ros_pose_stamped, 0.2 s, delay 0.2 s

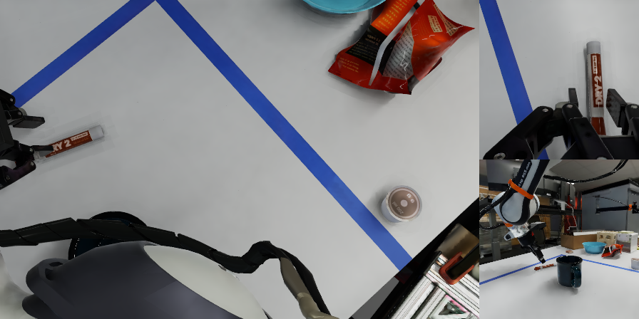R 570 -21 46, -23 -44 -86, -87 49 -2, 36. Camera 240 -27 887, 13 -16 -98, -76 -65 0
pose: {position: {x: 0.5701, y: -0.0212, z: 0.0456}, orientation: {x: 0.486, y: -0.835, z: 0.138, w: 0.221}}
gripper: {position: 0.0364}

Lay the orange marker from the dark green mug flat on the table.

pose: {position: {x: 0.5667, y: -0.0107, z: 0.1037}, orientation: {x: 0.487, y: -0.833, z: 0.134, w: 0.226}}
gripper: {position: 0.0359}
